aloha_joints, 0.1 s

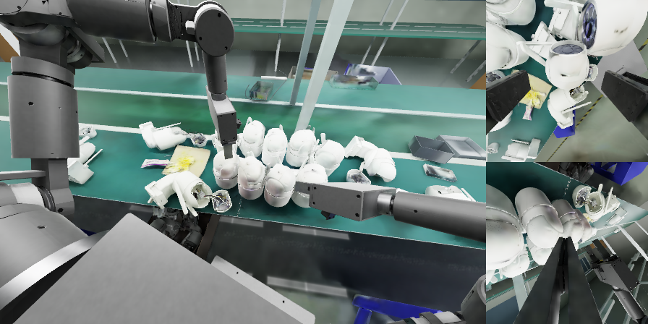R joints 146 -106 49 110 42 -98 44, 415 9 241, 27 76 -59, -67 59 45, 0. L joints -48 71 35 -87 -136 80 -5, 468 265 230, 0 -1 -100, -70 -71 1, 86. Torso joints 496. Base. Head 27 48. Camera 144 34 586, 60 31 -74, 46 -89 0
[-0.836, 1.242, 0.611, -1.525, -2.379, 1.405, -0.094, 1.00, 2.551, -1.856, 0.864, 1.915, 0.727, -1.719, 0.770, 0.00, 0.496, 0.000, 0.000, 0.000, 0.472, 0.835]

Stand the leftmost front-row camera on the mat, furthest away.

[-0.835, 1.246, 0.610, -1.526, -2.378, 1.408, -0.090, 1.00, 2.561, -1.838, 0.848, 1.914, 0.741, -1.698, 0.792, 0.00, 0.496, 0.000, 0.000, 0.000, 0.471, 0.835]
